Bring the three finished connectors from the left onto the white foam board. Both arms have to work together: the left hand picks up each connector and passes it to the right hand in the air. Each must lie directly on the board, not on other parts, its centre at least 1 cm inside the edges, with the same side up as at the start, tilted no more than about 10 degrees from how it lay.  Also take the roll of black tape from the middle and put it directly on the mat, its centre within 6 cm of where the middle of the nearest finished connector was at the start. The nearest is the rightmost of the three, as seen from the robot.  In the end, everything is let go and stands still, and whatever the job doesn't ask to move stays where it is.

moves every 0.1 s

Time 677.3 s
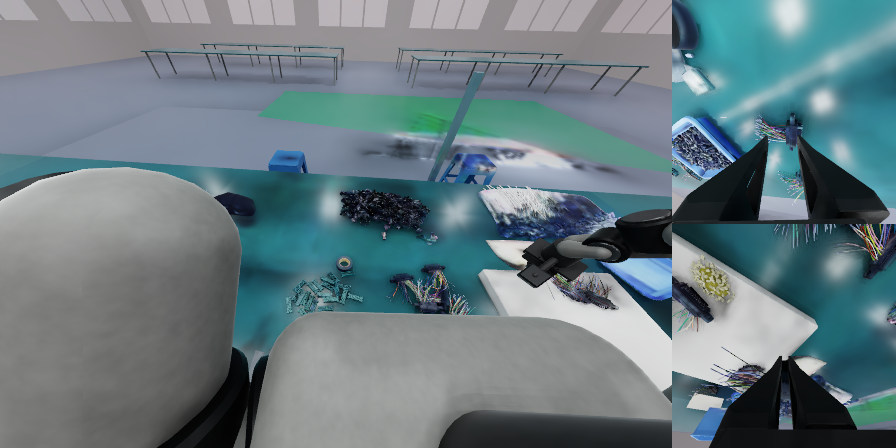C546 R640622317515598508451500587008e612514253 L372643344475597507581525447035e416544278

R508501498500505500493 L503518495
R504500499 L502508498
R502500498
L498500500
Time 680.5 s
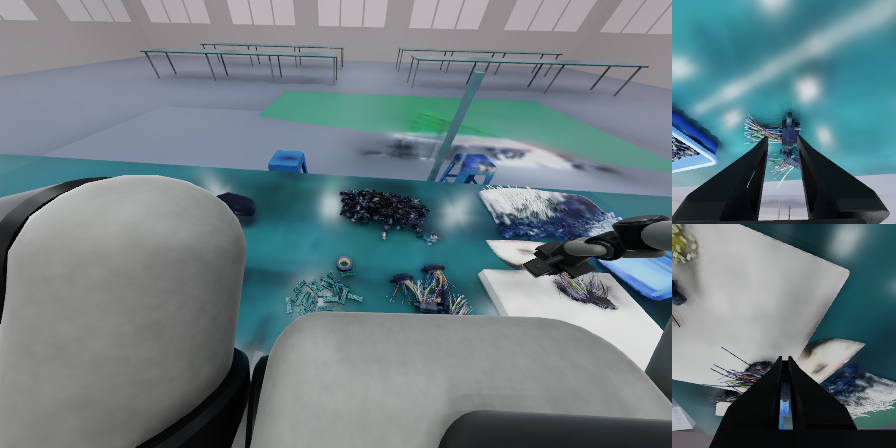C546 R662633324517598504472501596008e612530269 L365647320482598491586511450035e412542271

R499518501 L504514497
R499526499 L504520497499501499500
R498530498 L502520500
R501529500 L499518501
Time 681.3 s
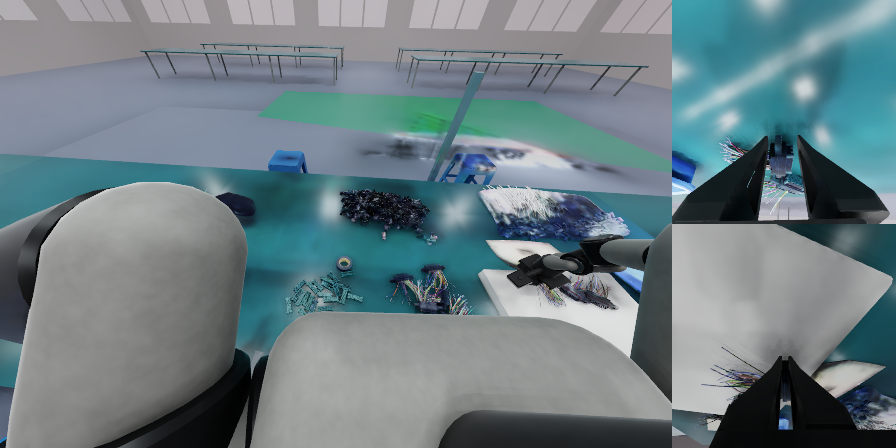C546 R661650324517599504472501596008e609544276 L367660319485598490586508449035e414551274

R500510499 L498506502
R500506500500500500523 L497502502501501501465
R499504499500500500523 L498501502501501501465
R499503499500499500518 L497499501500500501479
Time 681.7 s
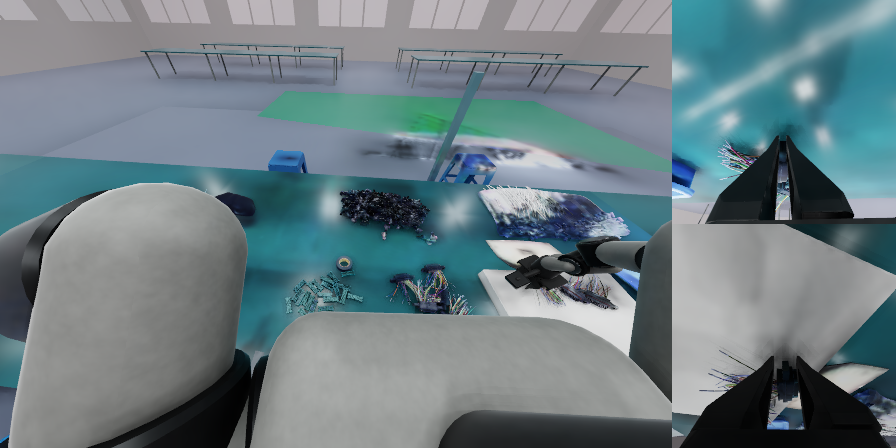C546 R661652324516599504472501596028e609545277 L367661319484598490586509449008e415552274

L498500500500500501492
R501501499 L498500501500500501493
R500502499 L498500501500500501493
hold
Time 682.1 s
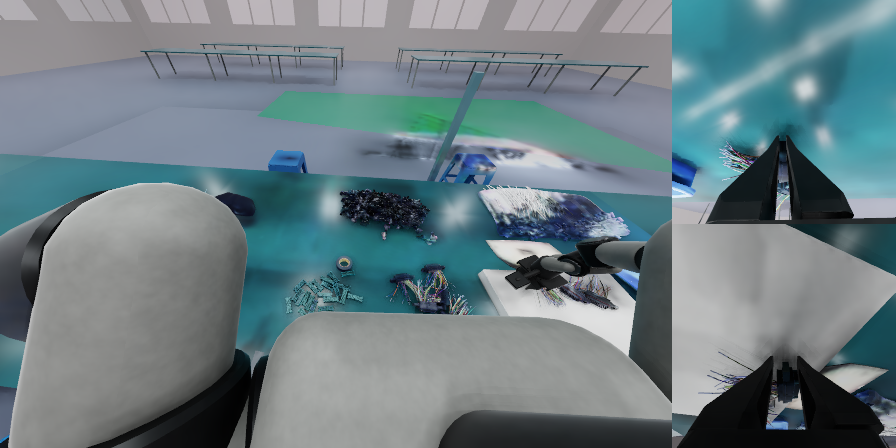C546 R661652324516599504472501596029e609545277 L366661320484598490585509449008e415552274

hold
hold
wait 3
R499493499 L500490500
R498487499 L500481500
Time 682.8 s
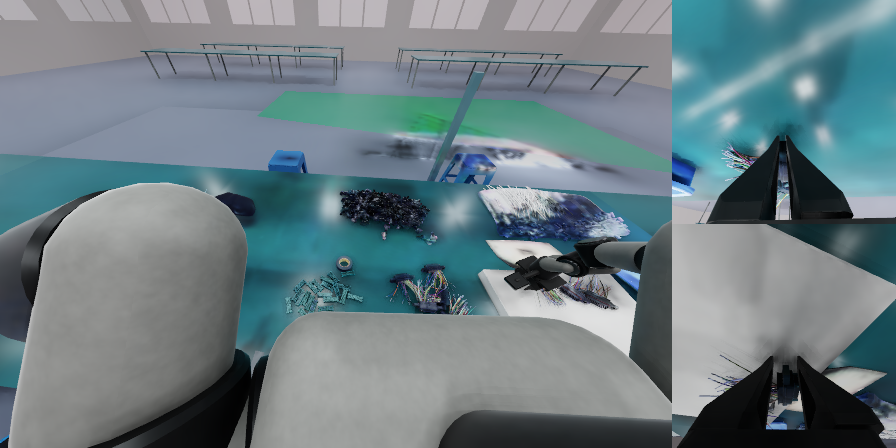C546 R659652323515599504470501595029e609544276 L367660319484598489585508449007e414550273

R497475501 L502466500500503500493
R503464501 L500452502501506501493
R498459499501499498507 L511456503500516500493
R492458499500496497507 L522466501499525499493
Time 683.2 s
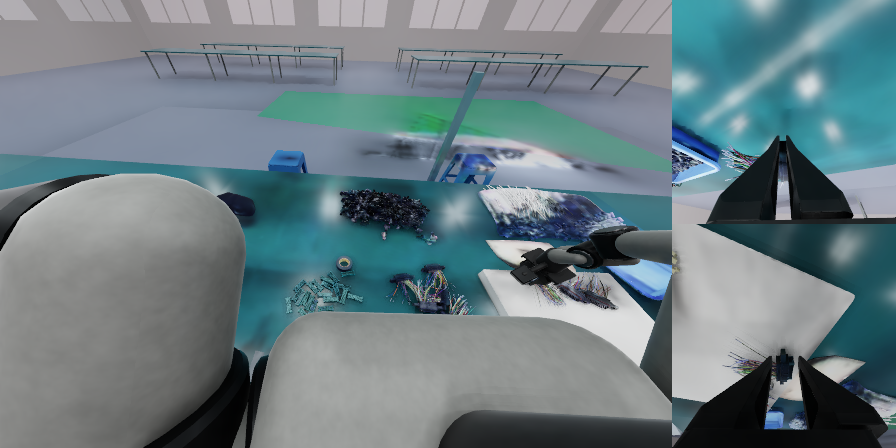C546 R656640323515599504467501594033e611533270 L372646319482598491575508435007e411538268

R481468498500488497500 L531480501498529498493
R474476500500483497500 L532486500498529498493
R471486498499480497500 L531487501498529499493
R471489499500480497500 L530487500498529499493
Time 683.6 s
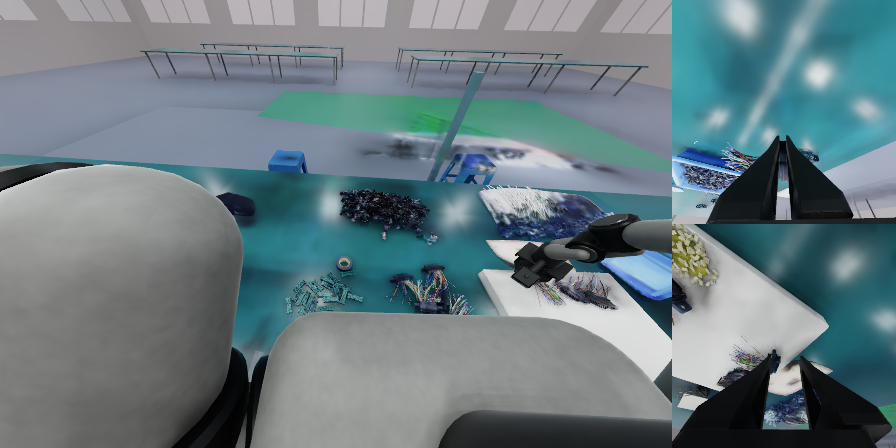C546 R645633322517598506444505583035e612522264 L386642319481598496540503409007e411529262

R471489500500480497500 L531487500498529499493
R471490499500480497500 L531488499497529499493
R470490500500480497500 L531488500497529500493
R469490498500480497500 L531488501497529500493
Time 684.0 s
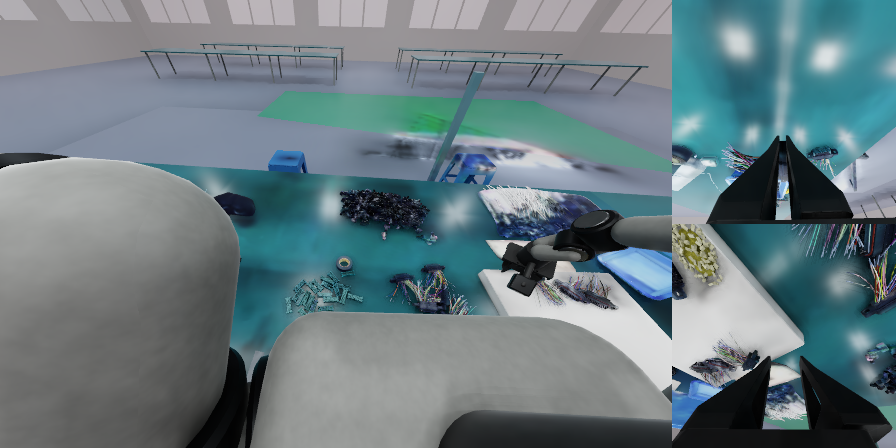C546 R632630322519598510422509562035e611517260 L400638319481598500498499400007e411524258

R469490499500480497500 L533489500497529500493
R469490499499480497500 L532489499497528500493
R469491498499480498500 L533489499497529501493
R467491497499479498500 L532489499497529501493
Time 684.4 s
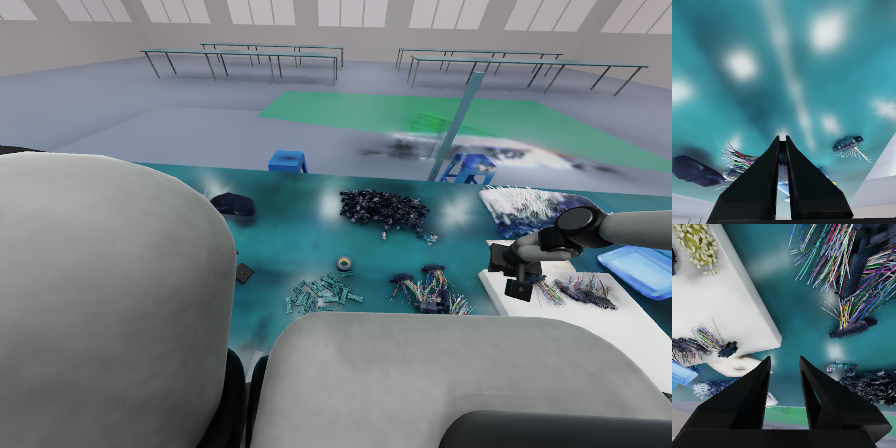C546 R619627321520597514408513536035e610514257 L414635319481598504457495410007e411521256

R466492497499479498500 L533490499497529501493
R466492498500479498500 L532490500498529502493e498499495
R467492498500479498500 L534491500498529502493e498501497
R465493498500479498500 L533494495497529502493
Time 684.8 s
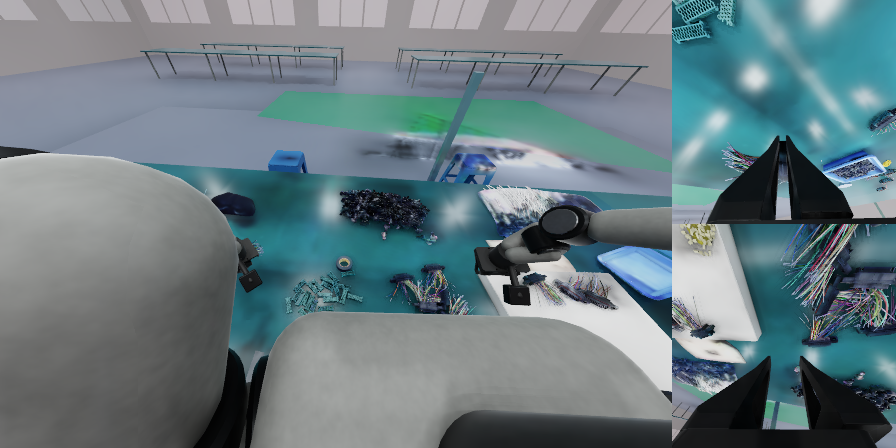C546 R607624320518597519402517508035e609511256 L428631321481598511423492437007e411520255

R464494498500479497500 L531497491496529503493
R464494498500478497500 L533493499498529503493
R464494497501478498500 L539491503499530502493
R465493498501479498500 L537493501499530503493
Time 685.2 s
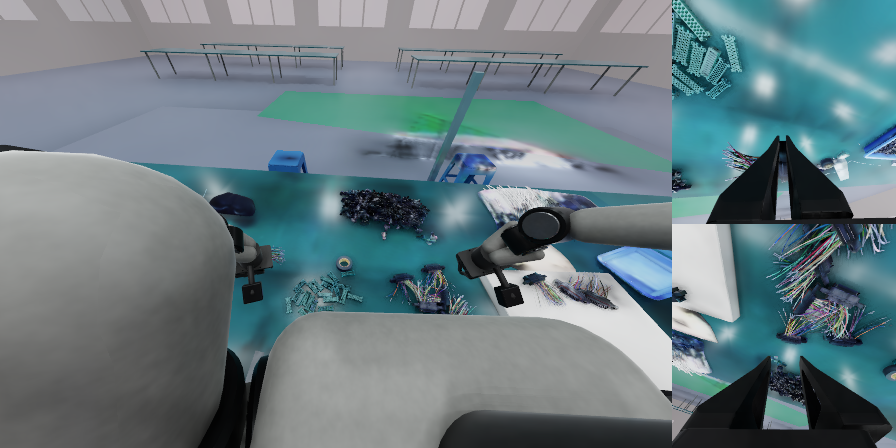C546 R593622320516596525405521477035e608509257 L441629319482597515404486474007e412521258

R465494497501479498500 L536495499499530503493
R464494497501479498500 L537495500500530503493
R464495496501479498500 L537494501500530503493
R464495496502478498500e498500505 L538494499500530502493
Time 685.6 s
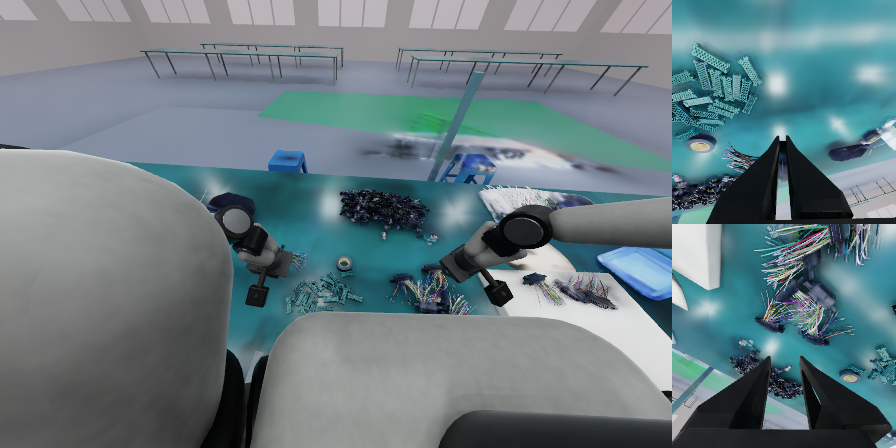C546 R580620319511595529415524454035e606508259 L453628319484596521402481511007e413523262

R465495496502478498500e498501506 L539494500501531502493
R465497496501479499500 L538495499501531502493
R465497495502479499500 L539495499501530502493
R464496495502479499500 L538494499501530502493
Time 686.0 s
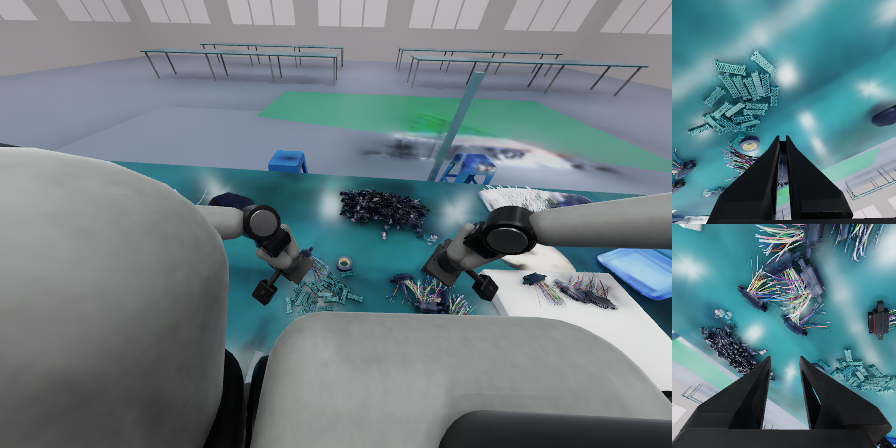C546 R565618318503594535436529429035e604508263 L469626319492595529419477555007e415527270

R464496495502479498500 L539494499501531502493
R464495497502478498500 L538494499502530502493
R463496494502478498500 L538495498502530502493
R465496494502478498500 L538495498502531501493
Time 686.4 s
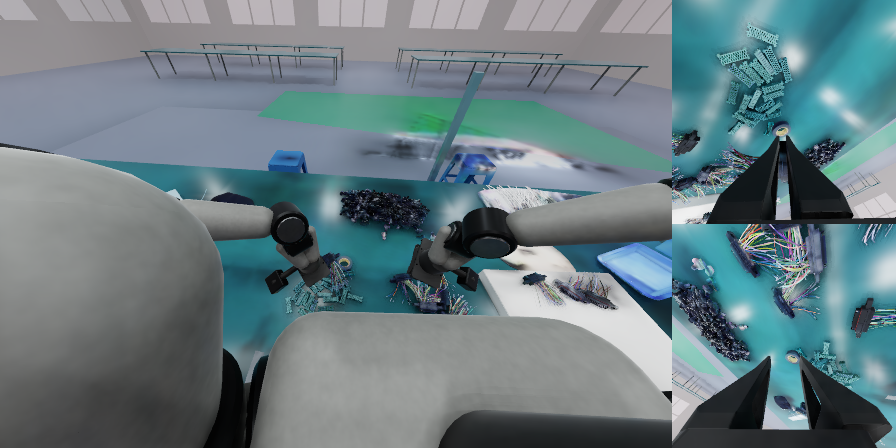C546 R551616318494592538462533414035e600507269 L484624320503594533451473582007e420531278

R465496493502478498500 L538494498502531501493
R465496495502479498500 L537494497502530502493
R468497495501481499500 L533494498502526502493
R473497495501483499500e478488513 L528495499502523501493
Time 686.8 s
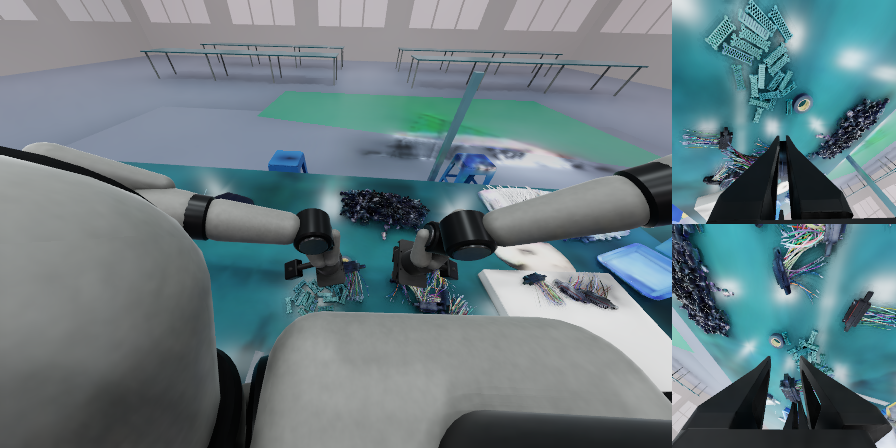C546 R538615316486592537488536407035e595506275 L499623317515594531487471595007e426531286

R480497496501488499500e478485509 L519495503503517501493e530461515
R484496499502491499500 L513491508504512502493
R491497501501496500500 L509494505502506501493
R496500499 Le506492502
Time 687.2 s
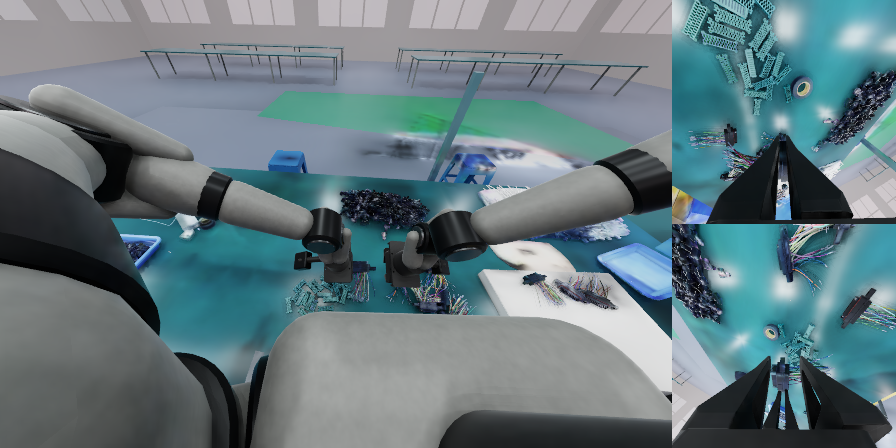C546 R533615315484592537499537407035e590503278 L504621319518593532501467595007e434521289

L498501499e503494500
hold
L500498501
L499499501
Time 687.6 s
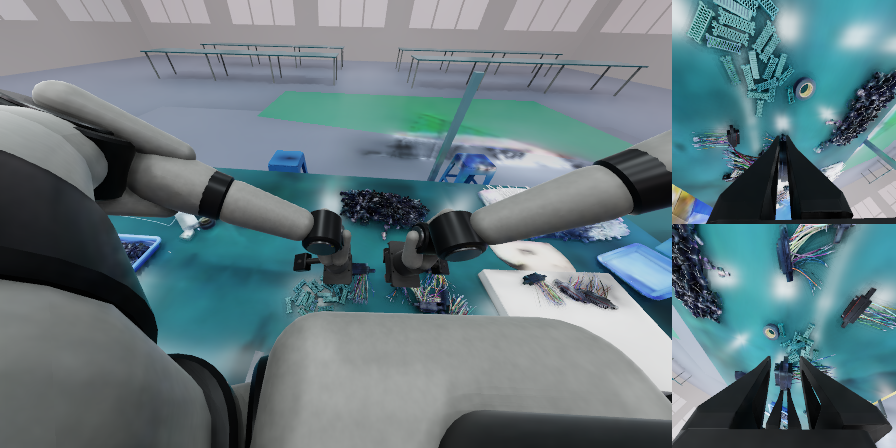C546 R533615315484592537499537407035e590503278 L504622318518594531502469595007e435520290

hold
hold
hold
R494506503497499501500
R488512505494499502500
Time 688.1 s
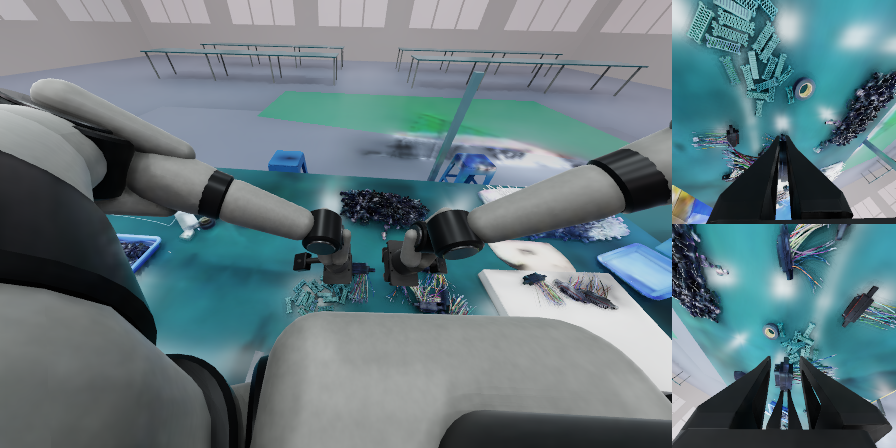C546 R532616317483592535499535406035e588503280 L504622318518593531502468595007e435520290

R485515504495499502500
R485515500496499502500e484506517
R489512499e484501513
R493507501
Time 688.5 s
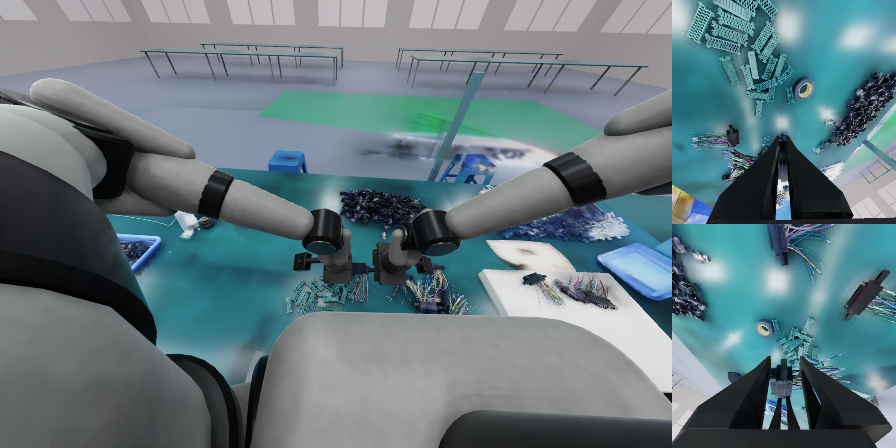C546 R527621317480593530499531405035e584506286 L504622318518593531502468595007e435520290

R497503501501500499465
R499502500500501500465
R500501499500501500480
R501501499499501500493
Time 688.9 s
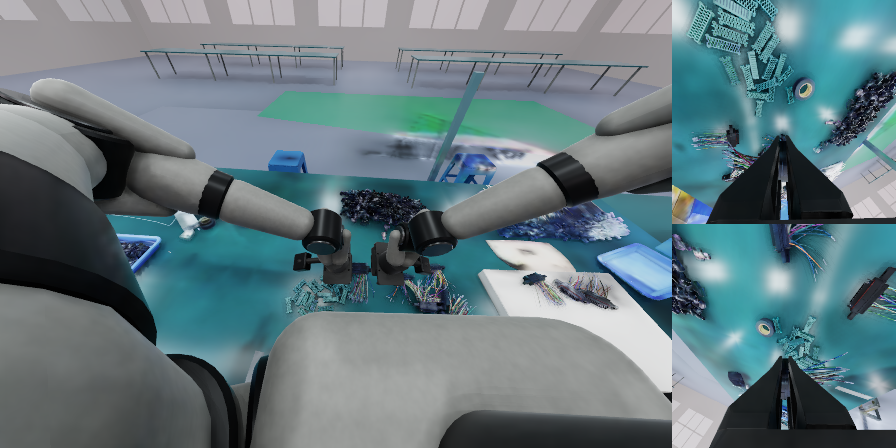C546 R526621318480593531499531405007e583506286 L504622318518593531502468595007e435520290

R501501499499500500493
R501501499500500500493
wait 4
L500500500500500500529
L500500500500500500529
L500500500500500500523
L500500500500500499505
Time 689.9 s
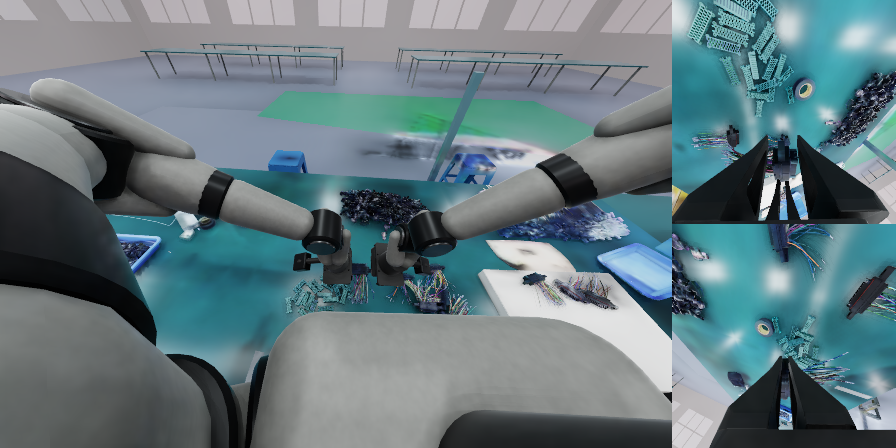C546 R526622317480593530499531405007e583507287 L504622318518593531502468595035e435520290

hold
hold
hold
R509499500 L492499500
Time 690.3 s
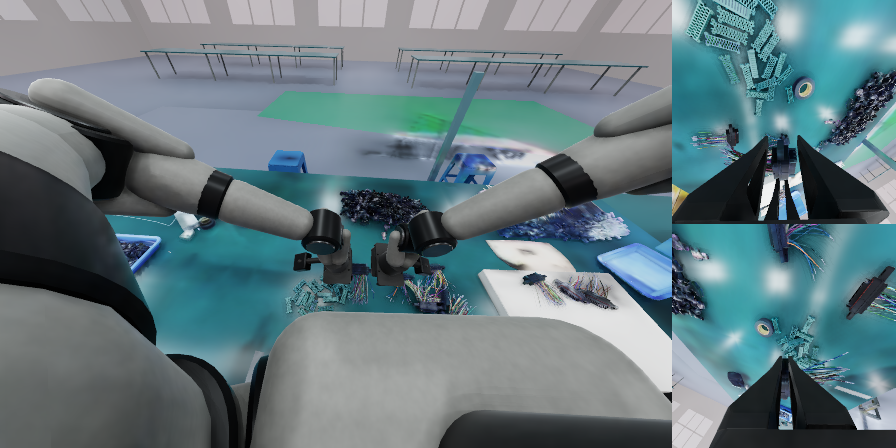C546 R526622317480593530499531405007e583507287 L504621318518593531501468595035e435520290

R519498500 L484498499
R532497498499509500493 L471497497500498501500e497474481
R537496496499518502493 L464496497500496500500e496471476
R543498492498526503493 L456498495500489500500
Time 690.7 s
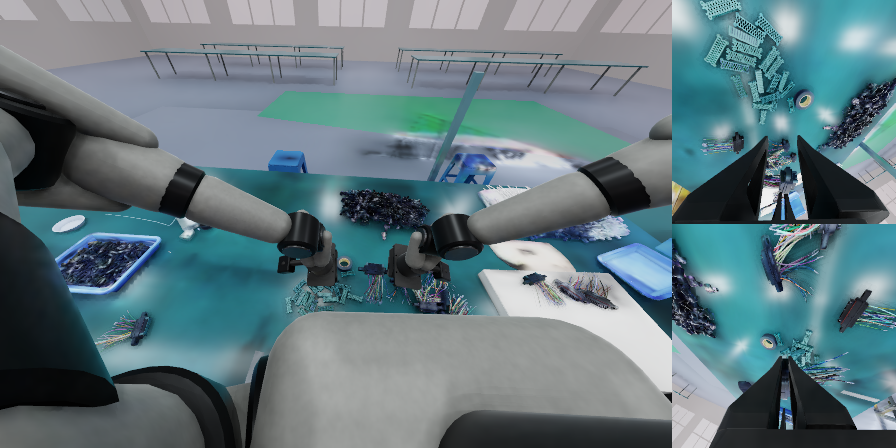C546 R540621315485594532484529406007e590505279 L492621317517593532498468595035e432511282

R546499492498530503493 L452502491499483500500
R546499492499530502493 L452505487499481499500
R547499492499530502493 L454506484498481499500e487490470
R548499491498531502493e529508460 L454506485499481499500e490491470
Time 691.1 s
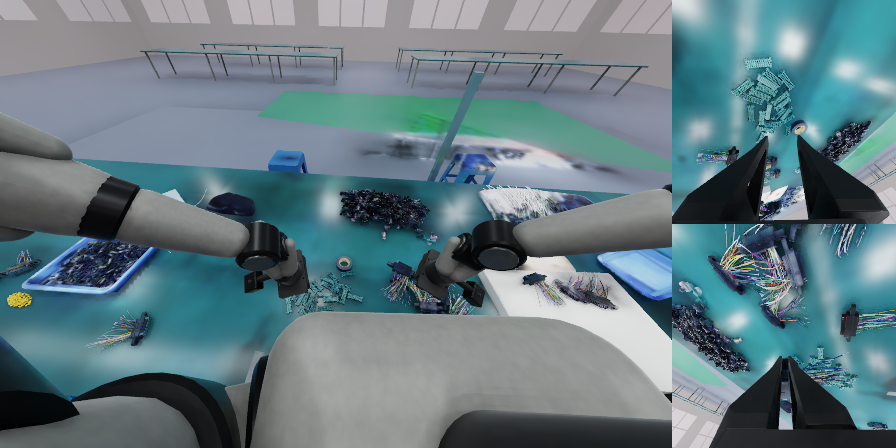C546 R558621312496594533445526421007e600505266 L473623310509594532474471592035e425508269

R548498492498531502493e527510459 L454504490500481499500
R548501489498531503493 L452504490500481499500
R549503486497531503493 L451506485499481499500
R550501490498531502493 L452505485499481499500
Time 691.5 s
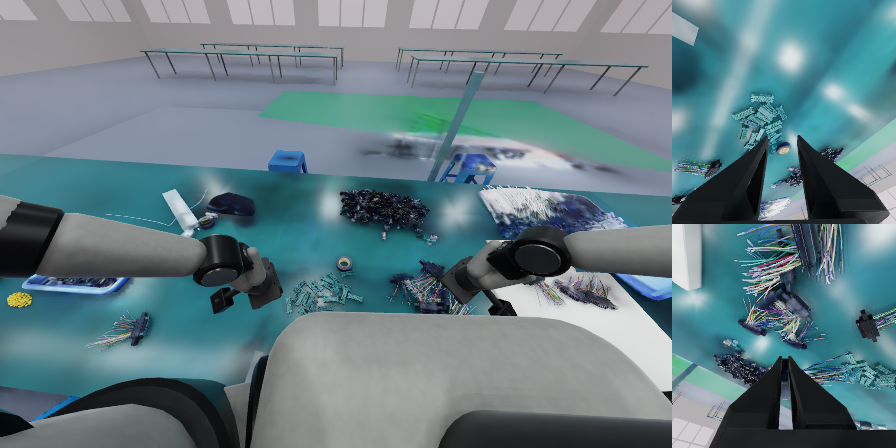C546 R577622307506595529416521450008e607507251 L454625306502594534451471583035e421507257

R551500492498532501493 L452505486499480499500
R549500492499531502493e508506472 L453506485498481499500
R549500492499531502493e507506474 L453506484498481499500
R551504486498532502493 L454506483498481498500e492507471
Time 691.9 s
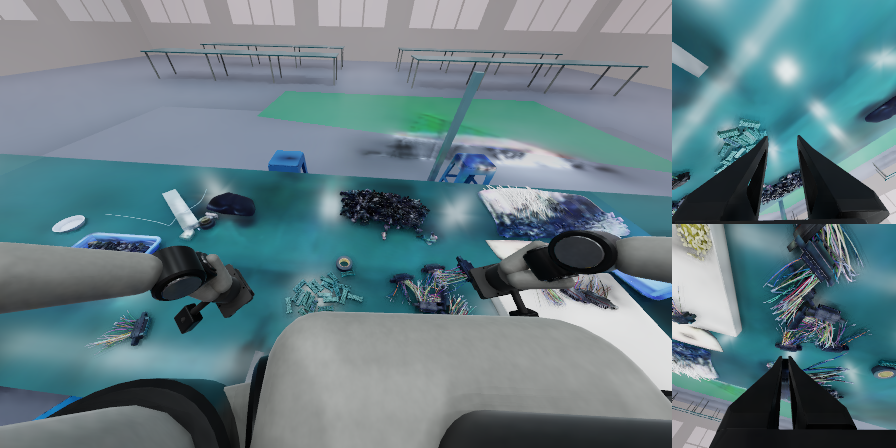C546 R597621305515596524402517491008e610508241 L434627302494594532431473567035e418508246

R550506483497531502493 L454507483499481498500e493508473
R550504488500531502493 L451510478498481499500
R550501494502531502493 L451511475497480498500
R550503490501531502493 L454507482499481498500
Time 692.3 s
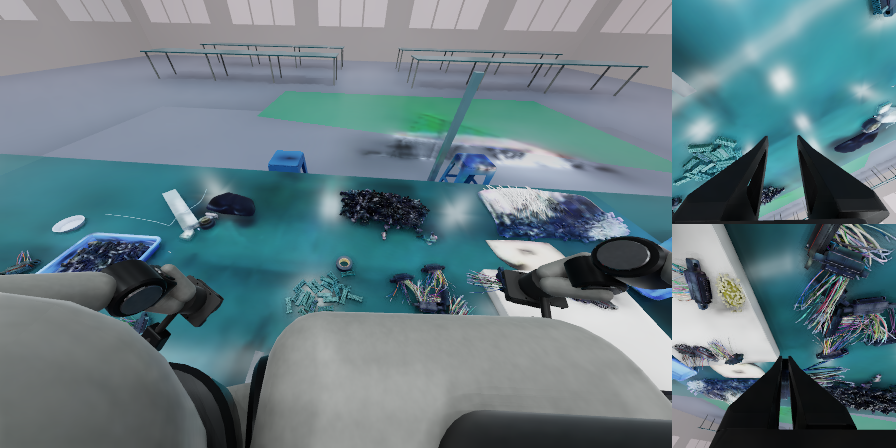C546 R616623299519597514407513534008e610509237 L414629296487595529415474547035e416509239

R549504489501531501493 L455506485499482498500
R549504490502530501493 L456507483499482498500
R548504490502530501493 L455507483499481498500
R549504490502531501493 L455508482499481497500
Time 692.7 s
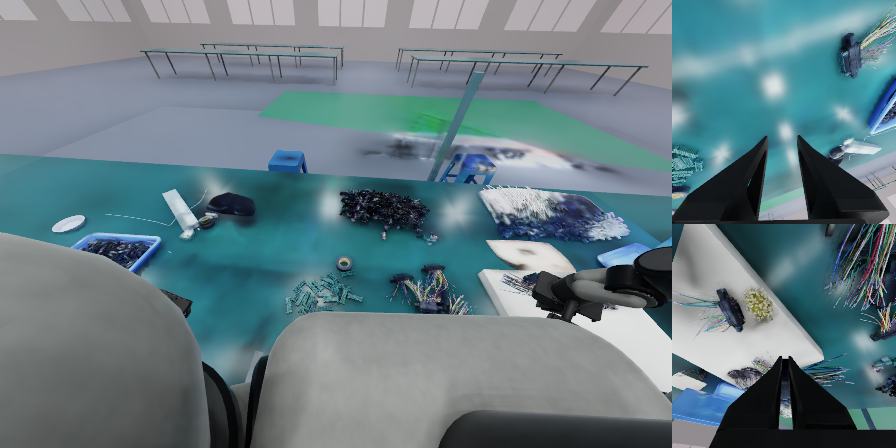C546 R633624295521597509426510566008e611509237 L398631291483595525407476527035e416510238

R548505490503531501493 L455508483500482498500
R549505489503530501493 L456508482499482498500
R547506488502530501493 L457508482499482498500
R548506490502530501493 L456508484499482498500
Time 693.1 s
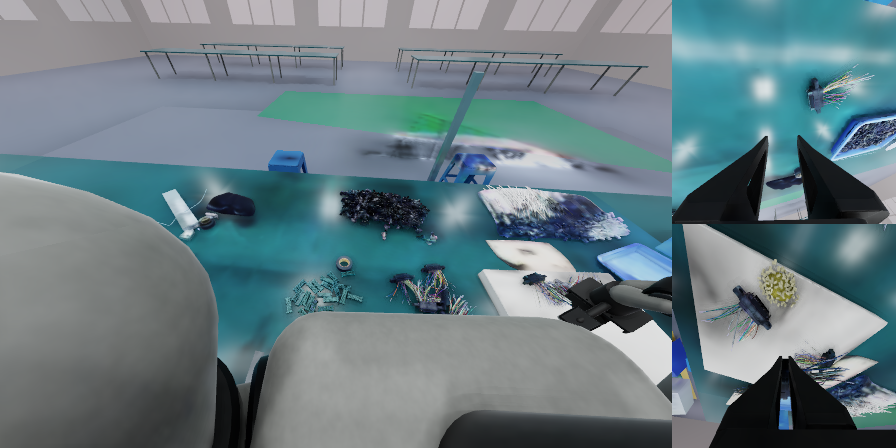C546 R655626290522598502468505594008e612512241 L375634284479596519402479497035e414513243

R545507492502529502493 L458509485499483497500
R545507491502529502493 L458511485499483498500
R544507489501530502493 L459514485499483498500e491524519
R538507490501526502493 L474523488499489498500e491528518
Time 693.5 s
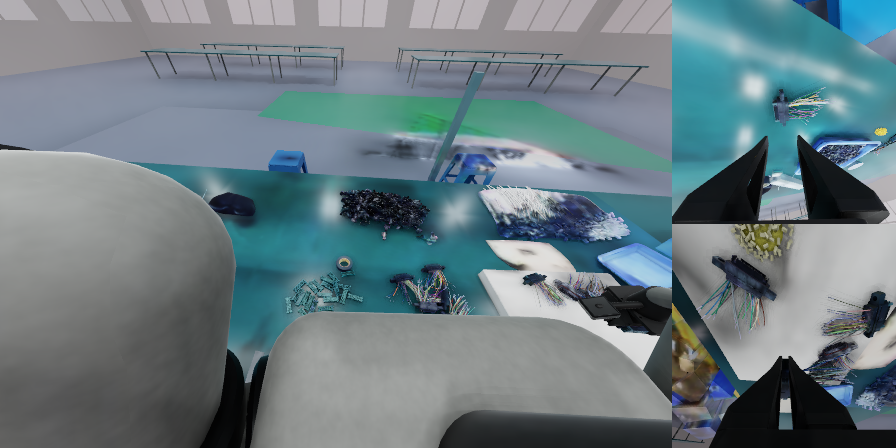C546 R675627286520598497511501599008e615518249 L357636282476596516405481474035e412521251

R531508492501521502493 L486532481497493498500
R521508492500515502493 L498532482497496498500
R515506495500511502493 L501523500
R506504499500506501493 L504513504
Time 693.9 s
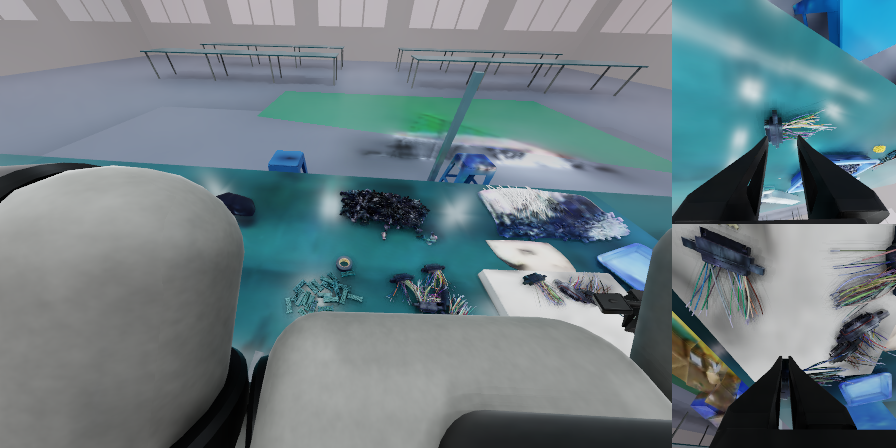C546 R684629283517598494531500595008e616524254 L355646277477596513406481470035e411529256

R502502500 L502506501
R498501501 L501502500
R498501501
hold
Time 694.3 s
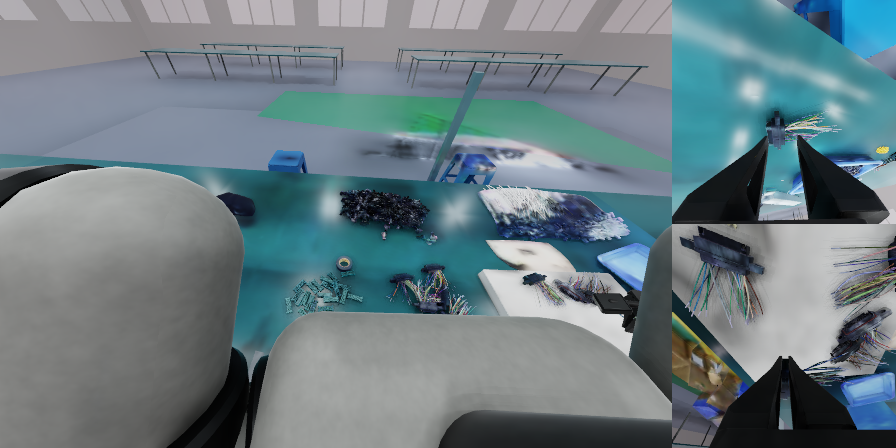C546 R684630283517598494531500595008e616525255 L355647278477597513406482470035e411530257

hold
hold
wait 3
R500511501 L500507499499500499500
R500522502500499501493 L500514499
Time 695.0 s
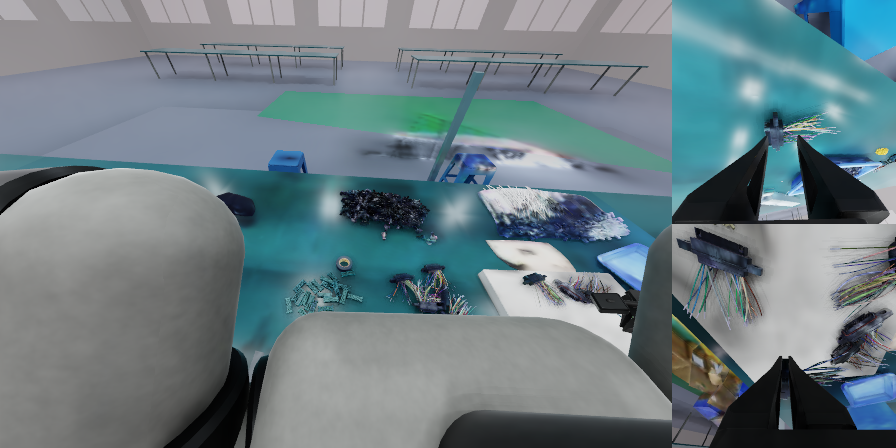C546 R684630283517598494532500595008e616525255 L355648277477597512407482469035e411531257

R499531501 L503520499
R498532500 L505522500
R498532499 L503520500
R499531499 L502519499
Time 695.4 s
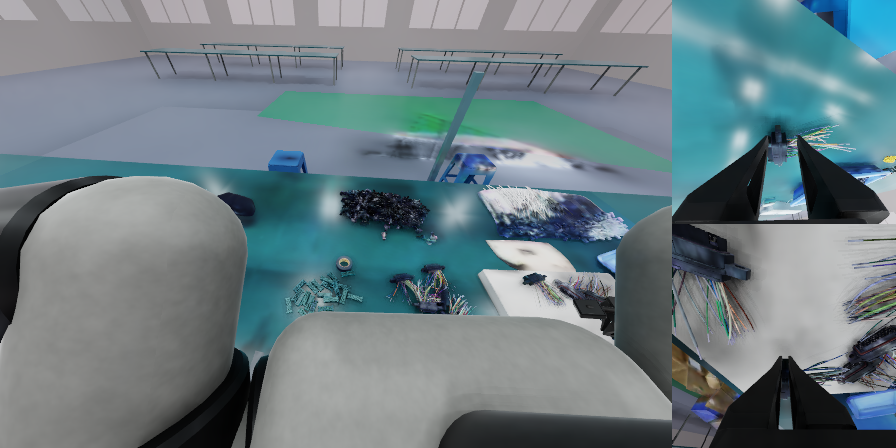C546 R684642284517598494532501595008e616535261 L355655277478597512406482470035e411538260

R498527498 L502517499
R498522498 L503514500
R499515498 L503510500
R501510498 L502507501e497505497
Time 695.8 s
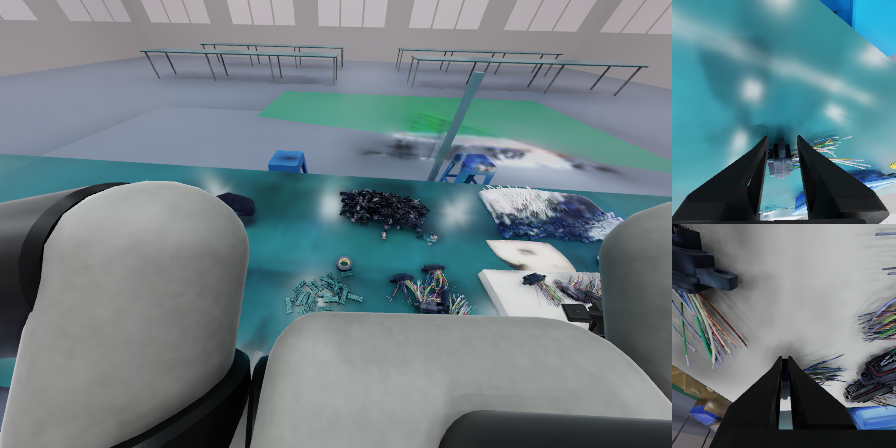C546 R684650284516598494532500595008e615544264 L355660278478597513406483469035e411543261

R500506497500499500523 L501504500500500499465e497502496
R498505497499499500523 L501502493498501499465
R499503497499500500518 L500501489497500500469
R498502499 L501502492498500500469
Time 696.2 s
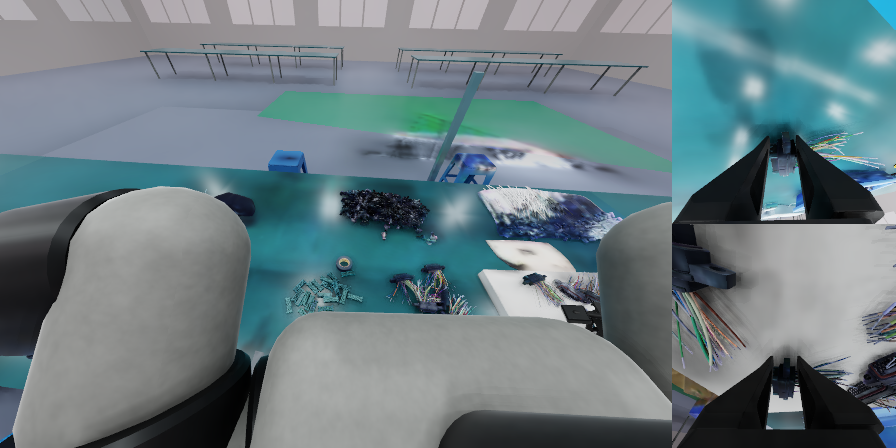C546 R684651284517598494532500595029e615545264 L355661280479597514406484469031e410543261

R499502500 L500501493498500500470
R499502499 L501501493
L501501494
L500501495
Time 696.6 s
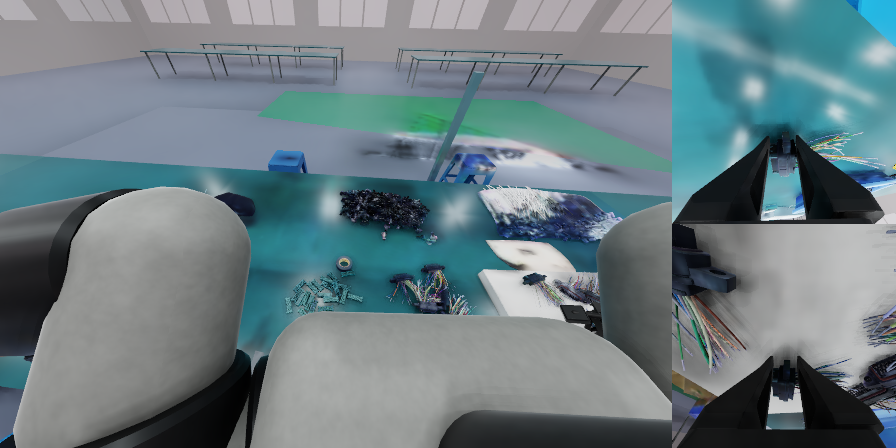C546 R684652284516598494532501595029e615545264 L355661278479597513406484469031e410543261

L500501498
L500501498
L500501498
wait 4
R499491500 L501501499499500500514
R497482501 L501501499499500500507
R498466504 L500500495500500500506
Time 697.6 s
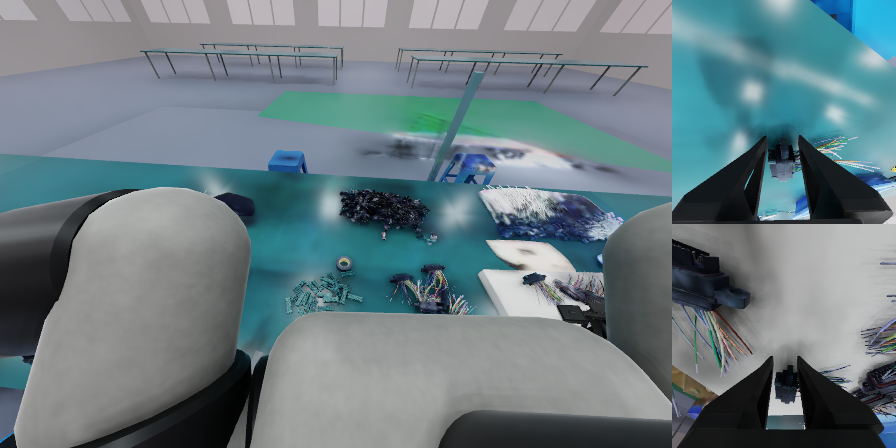C546 R680649284515599493530502595029e616540262 L355661276478597511406482470038e410543260

R503454504 L500498499
R502457504 L501499497
R500464504 L501499497
R500480502 L501499501501500500462
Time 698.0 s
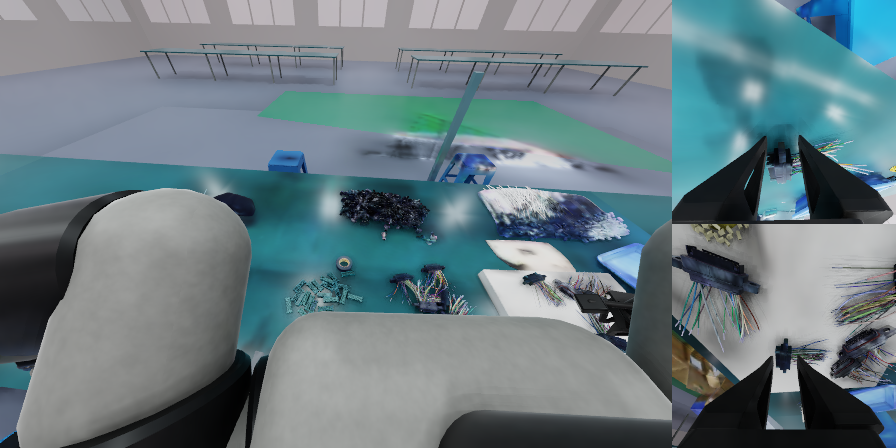C546 R680635286516599494530501595029e616528257 L355661274478597511406482470030e410543260

R502492500 L501499503501500500462
R502498498 L500498506502500500477
R501499498 L499498506502500500493
R501499498 L499498506502500500493
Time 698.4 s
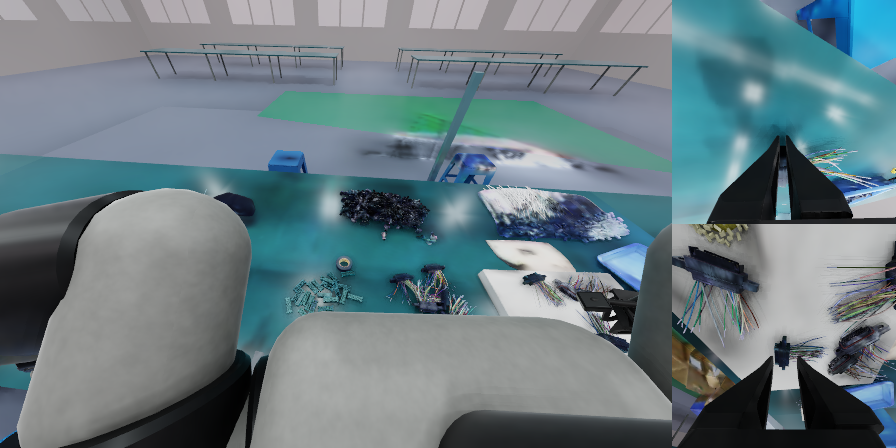C546 R680634286516599495531500595029e616526256 L356662273479597511406482471007e410543260

R501499498 L499498506502500500493
R501499499 L499498505
L499499503
L499499502
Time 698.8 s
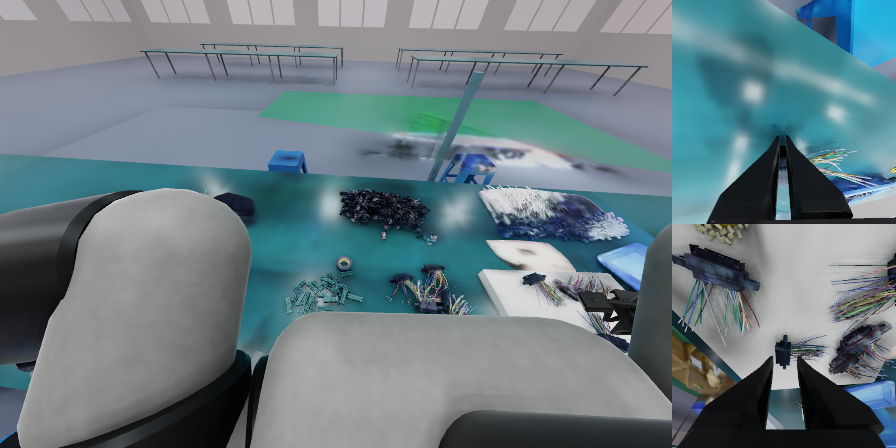C546 R680634286516598494531501595029e616526256 L355661274478597511406483471007e410543260

L500499502
hold
hold
R492498501500494500507 L500491500
R485497503499489500507 L500482500
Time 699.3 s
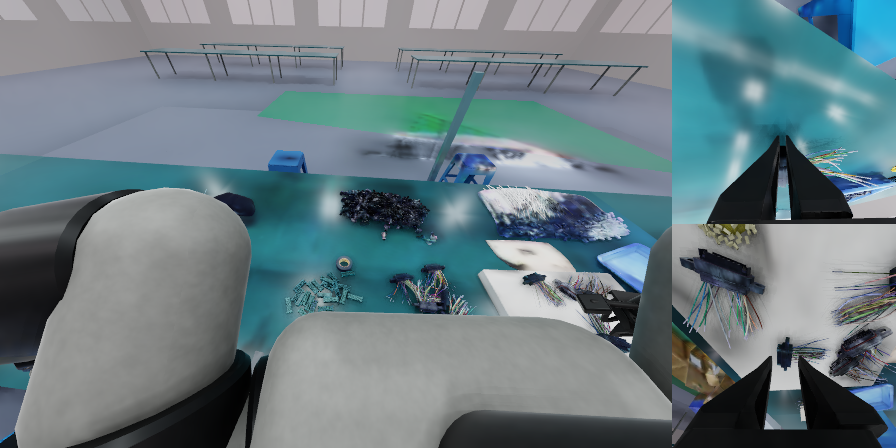C546 R678634285516599493526502596033e616525255 L356660274479597512406484470007e410540259

R475494507499482499500 L500468501
R468492511499477498500 L501459500499501501493
R460490512499473498500 L516461507500508503493
R458488514499470498500 L531467513501514504493
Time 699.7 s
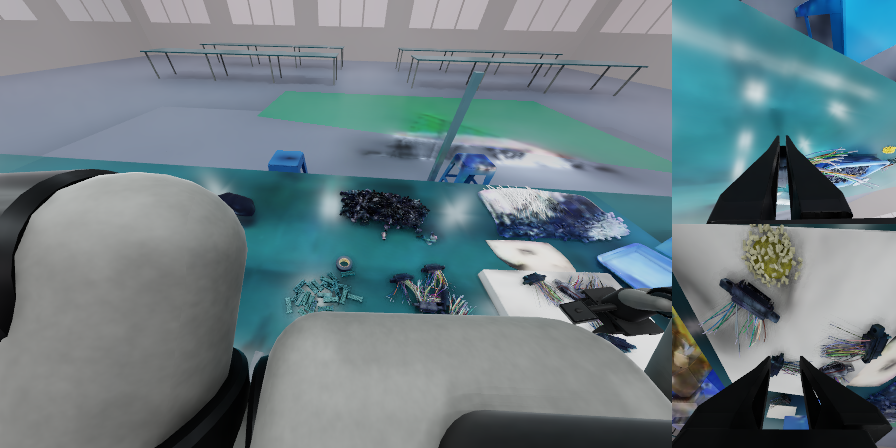C546 R665633287519598494498506600035e614518249 L359647275479597513405482474007e410527253

R457487514499469498500 L545479517501517502493
R457488514499469498500 L547484519501518503493
R455489513499469498500 L547487517500518504493
R455489512499469498500 L547487516500518503493
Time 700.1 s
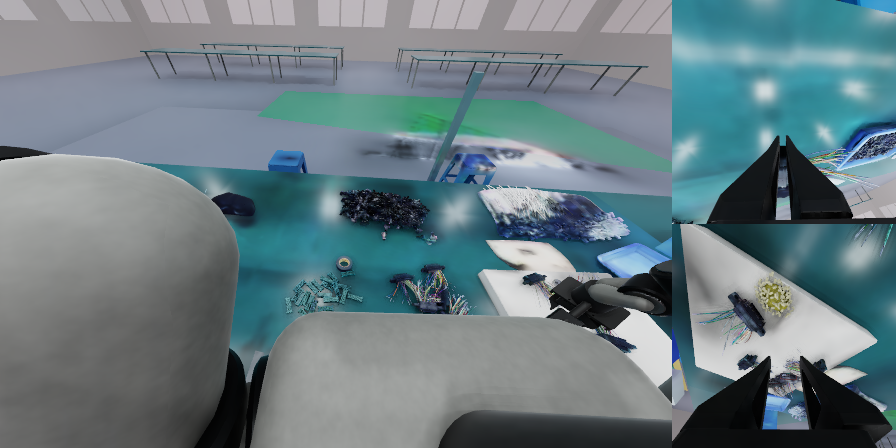C546 R645628292524597502450511586035e612512241 L382640282480596519402480503007e413515244

R454490511498469499500 L546487518501519503493
R455490511497469499500 L547488518501519504493
R454490511497469498500 L548488517501518504493
R453491510498469498500 L548488517501518503493
